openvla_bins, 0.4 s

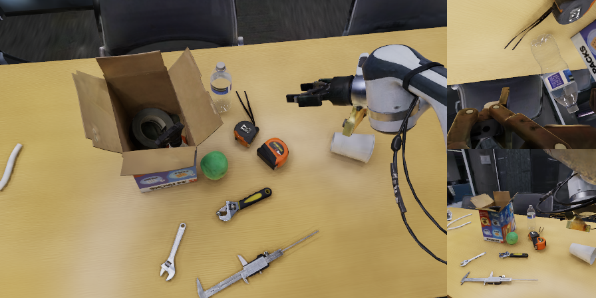R 199 -158 885, -77 -7 64, -59 47 -66, 88. Camera 866, 0 -46 -89

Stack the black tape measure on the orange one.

167 139 115 96 134 146 255
